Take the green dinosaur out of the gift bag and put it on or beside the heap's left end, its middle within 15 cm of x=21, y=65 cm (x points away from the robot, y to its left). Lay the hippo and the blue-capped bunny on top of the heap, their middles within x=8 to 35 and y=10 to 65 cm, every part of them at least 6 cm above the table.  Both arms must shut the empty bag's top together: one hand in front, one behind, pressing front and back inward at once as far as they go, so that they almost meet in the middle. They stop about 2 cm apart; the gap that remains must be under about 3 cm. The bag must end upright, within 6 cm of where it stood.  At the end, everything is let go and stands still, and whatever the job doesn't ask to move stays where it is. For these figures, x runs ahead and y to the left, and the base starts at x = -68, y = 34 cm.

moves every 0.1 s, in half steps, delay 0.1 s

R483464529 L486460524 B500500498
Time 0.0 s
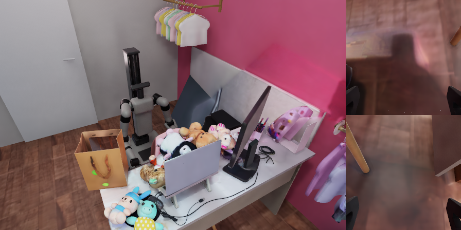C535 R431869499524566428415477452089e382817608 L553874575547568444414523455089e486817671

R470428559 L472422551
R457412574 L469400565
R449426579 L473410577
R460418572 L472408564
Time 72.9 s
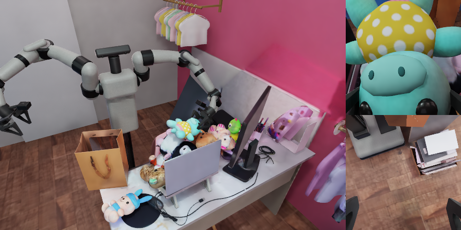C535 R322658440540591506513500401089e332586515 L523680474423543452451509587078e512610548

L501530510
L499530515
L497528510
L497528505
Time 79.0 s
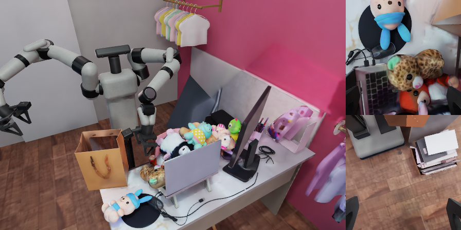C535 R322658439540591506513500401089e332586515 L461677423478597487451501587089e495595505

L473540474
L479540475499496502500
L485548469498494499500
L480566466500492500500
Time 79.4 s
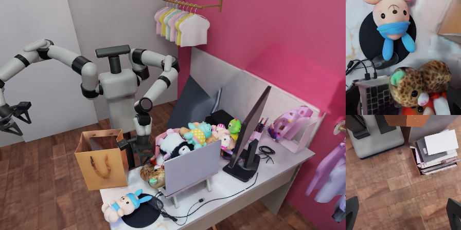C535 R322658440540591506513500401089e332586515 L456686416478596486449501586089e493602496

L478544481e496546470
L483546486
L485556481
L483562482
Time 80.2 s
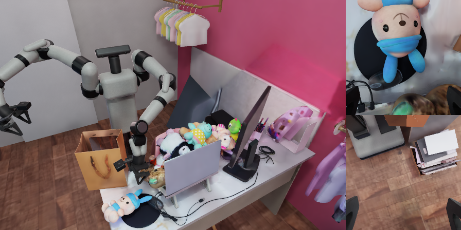C535 R322658440540591506513500401089e332586515 L451708409479597485446501584089e489619485

L491528495
L494528494
L495532497
L492526498
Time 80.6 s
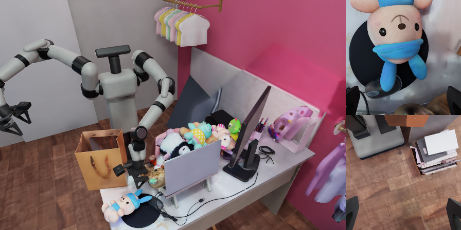C535 R322658440540591506513500401089e332586515 L450715408478597485446501584089e488624483

L493520496
L495516497
L496518498
L497516496
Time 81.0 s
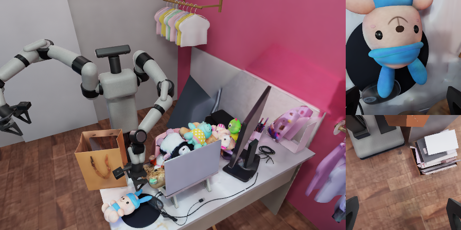C535 R322658440540591506513500401089e332586515 L448718408478596486446501584089e487627482

L496516498
L496512498
L498506499
hold
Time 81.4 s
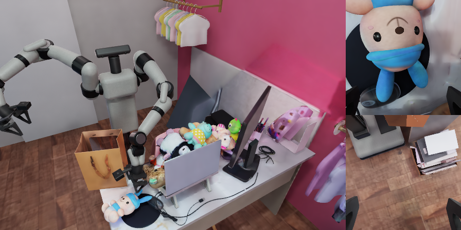C535 R322658440540591506513500401089e332586515 L448721408478596486446500584089e486629481

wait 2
L495528488500486500500
L489554478500472500500
L479566484504474502500
L473560492503484504500
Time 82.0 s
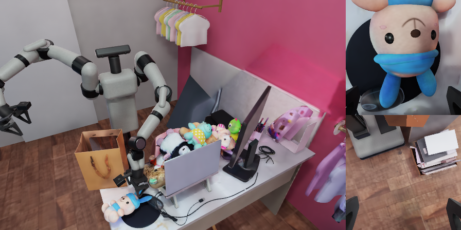C535 R322658440540591506513500401089e332586515 L448727404481597482437502578089e483634480

L480550491501494503500
L486548492
L488540493
L483532498
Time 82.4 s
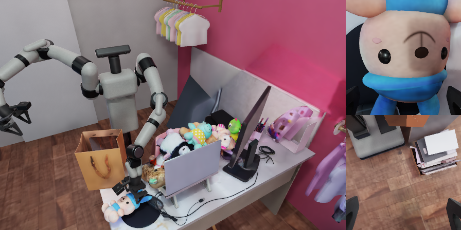C535 R322658440540591506513500401089e332586515 L446737402482597481433502575089e477642477

L484528496
L489528496
L491518500501500503494
L494508503501500503494
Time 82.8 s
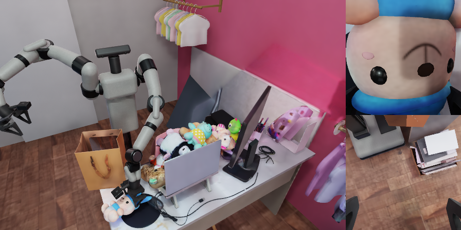C535 R322658440540591506513500401089e332586515 L444742401482597481434502575088e473645476

L497502501502498501489
L499502502502498501489
L497502501501500503489
L499502502502500501489
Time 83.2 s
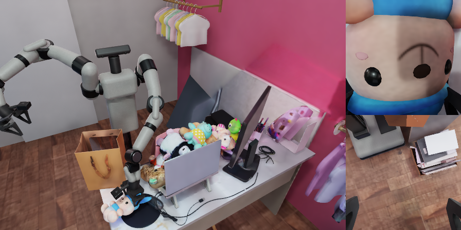C535 R322658440540591506513500401089e332586515 L444743401481596481434502575080e473645476

L499502502502498501494
L499502502502500501494
L503478499502500501494
L504452497500500500504
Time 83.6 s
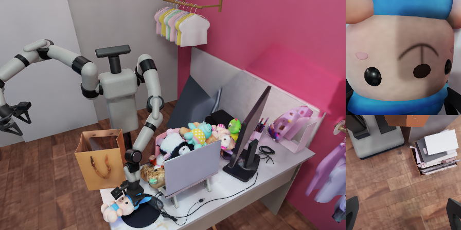C535 R322658440540591506513500401089e332586515 L443742402481596482434501575080e473645476

L507434490
L513432489
L519416490
L517398489
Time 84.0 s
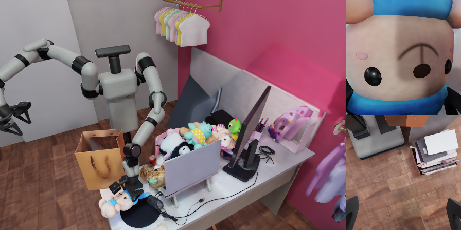C535 R322658440540591506513500401089e332586515 L443731401480596483434500575080e477638477

L515386485e527446510
L513388489e524450511
L512394495
L514394499
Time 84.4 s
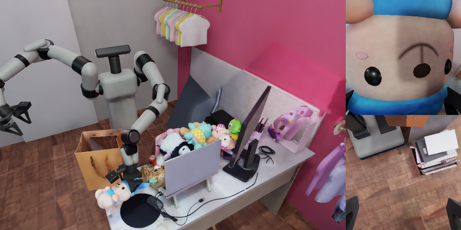C535 R322658440540591506513500401089e332586515 L444709400480596482434500575080e481628478

L508386498
L504386497
L504388500
L504390502
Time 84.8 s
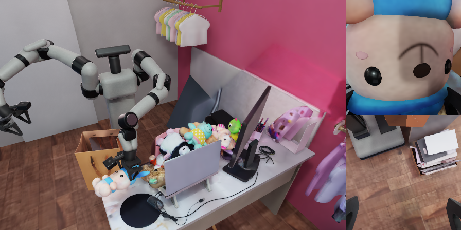C535 R322658440540591506513500401089e332586515 L445688400481596482434500575080e482616480

L504432502
L503474499
L503504504
L503506504
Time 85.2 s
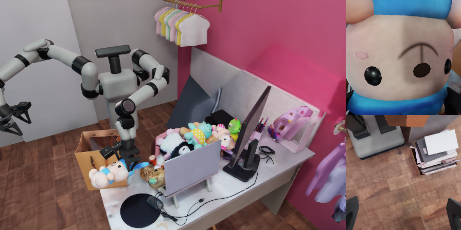C535 R322658440540591506513500401089e332586515 L445676399481596481434502575080e481608482

L503504504
L503504504
L501504503
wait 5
L512488525499504502500
L523476549498508504500
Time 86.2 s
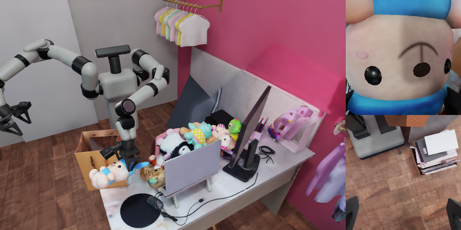C535 R322658440540591506513500401089e332586515 L445676401480596482434500575080e482608483

L537466557496508503500
L533472532496504500500
L527474535496506500500
L520472547496510503500
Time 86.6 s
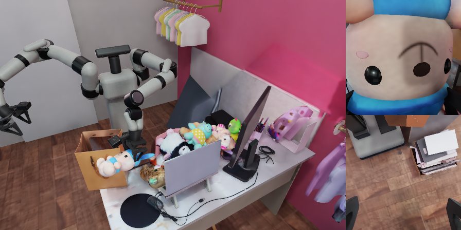C535 R322658440540591506513500401089e332586515 L450672410478596482437500578080e491604492

L527466560497510505500
L527474535496506503500
L527478538496506503500
L527476547496510503500
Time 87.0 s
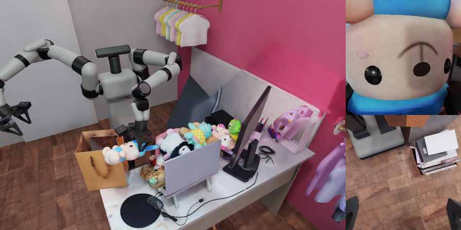C535 R322658439540591506513500401089e332586515 L455667420475595483442500581080e497599503

L539472558496510503500
L535478533496506500500e523492554
L535484533496504500500e521496553
L536486542496506503500
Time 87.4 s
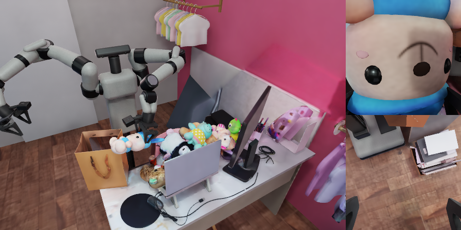C535 R322658439540591506513500401089e332586515 L461663429472595483446500584080e502595515

L548484554498506504500
L541486534
L538488530
L540492540497506501500
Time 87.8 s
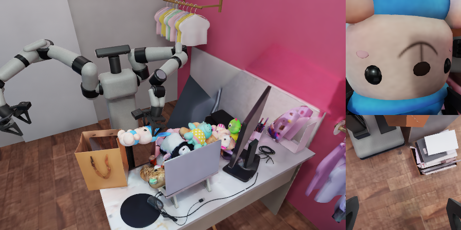C535 R322658439540591506513500401089e332586515 L469660438470594483448499585080e505594527

L556492551
L545492531
L541494529500502500500
L542496536501506503500
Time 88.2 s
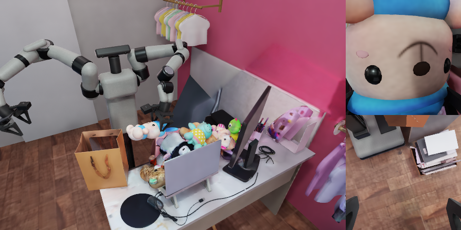C535 R322658439540591506514500401089e332586515 L477659446469594484449498586080e505592538

L562498545
L545496529
L540496531498502499500
L543496537500506500500
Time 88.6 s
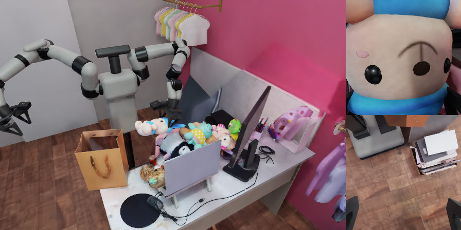C535 R322658439540591506513500401089e332586515 L486659453467593485450497586080e505593547

L561498547e496512553
L545498529e499510536
L543502530499502502500
L543504537501506503500
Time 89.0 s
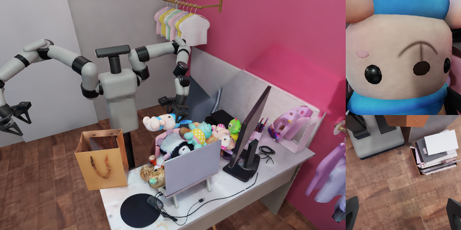C535 R322658439540591506513500401089e332586515 L495658461467593485451497587080e504593556

L564502549
L548502533
L542502532502502501500
L548502538501506503500
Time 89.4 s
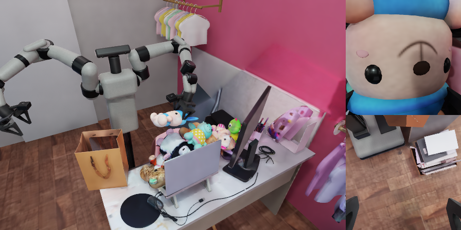C535 R322658439540591506513500401089e332586515 L504658468465593486452495588080e502594562

L564502549
L547502535
L541502534502502501500
L547502539
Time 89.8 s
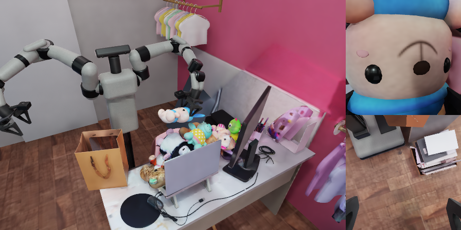C535 R322658439540591506513500401089e332586515 L513658475464592486452495588080e500594566

L564502549
L546500532
L543498530500504500500
L548498538502506501500
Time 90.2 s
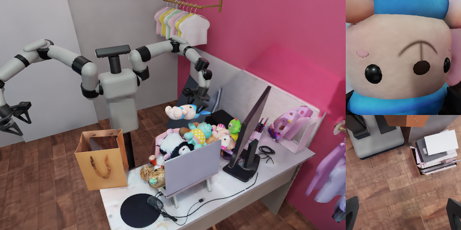C535 R322658439540591506513500401089e332586515 L522658483462592488454493589080e499595569

L563500548
L543502535
L540500531500504500500
L549498536502506501500
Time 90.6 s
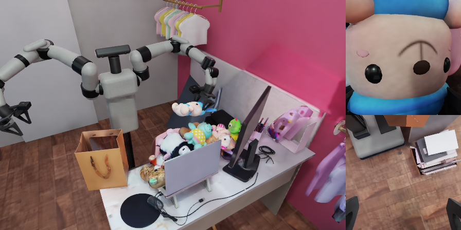C535 R322658439540591506513500401089e332586515 L532658490461591489455492589080e499595569

L564500546
L538502530
L536508531499504502500
L544510536501506503500
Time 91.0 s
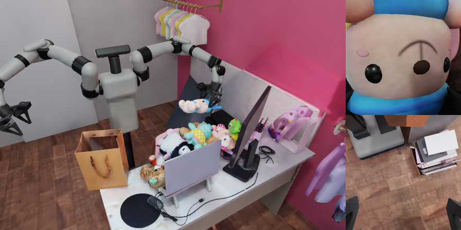C535 R322658439540591506513500401089e332586515 L541658498461591490457491590080e500596568

L559516546
L534514525501504503500
L521532511
L520552509
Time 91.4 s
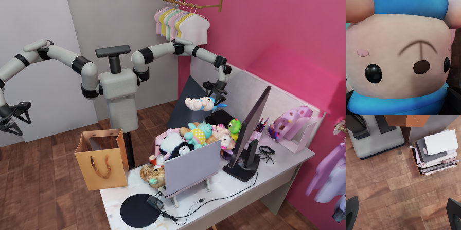C535 R322658439540591506513500401089e332586515 L550660506459591491457490590080e503597566

L525562513
L512568507
L501576498
L496574495
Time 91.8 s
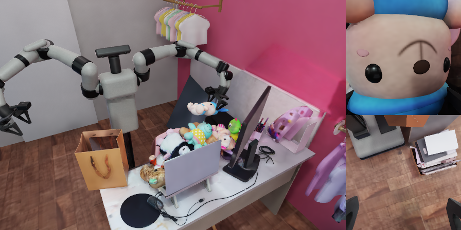C535 R322658439540591506513500401089e332586515 L554671508459591490457490590080e506600563

L495570493
L497564494
L496560495
L494550494
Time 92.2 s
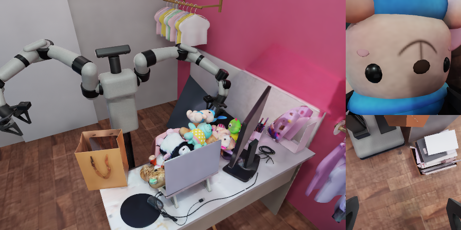C535 R322658439540591506513500401089e332586515 L553684508459591491458490590080e508603560

L497530494
L498524495
L500524496
L499526497
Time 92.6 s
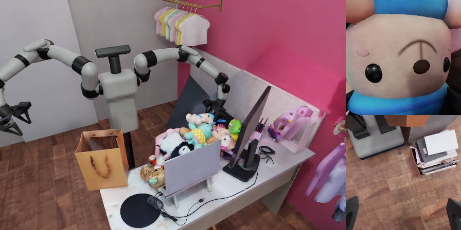C535 R322658439540591506513500401089e332586515 L552690508459591491458490590080e510605559

L497520496
L498518495
L498520495
L497522496
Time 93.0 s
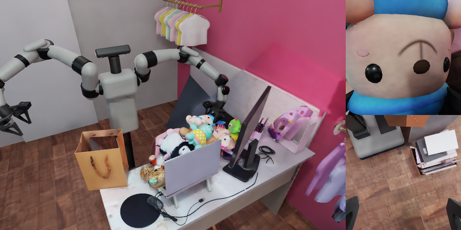C535 R322658439540591506513500401089e332586515 L553692508459591491458490590080e510606558

L497524496
L496522498
L496516498502504501514
L495512497502504501510
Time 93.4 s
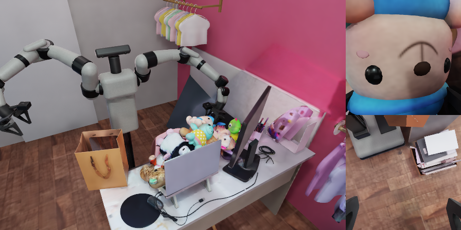C535 R322658439540591506513500401089e332586515 L553694508459591490458490590081e511607558

L495512497500504500507
L496508495
L497506496
L497504496
